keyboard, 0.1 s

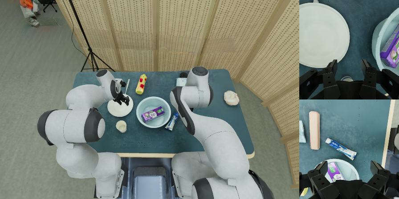R 206 890 467, -1 100 -1, 1 -1 -100, 85. L -205 1043 576, 24 97 -7, 93 -25 -26, 49. Camera 1188, -2 86 50, 100 2 0

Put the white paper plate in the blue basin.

L> a25 f8 w4 q5 l3 x13
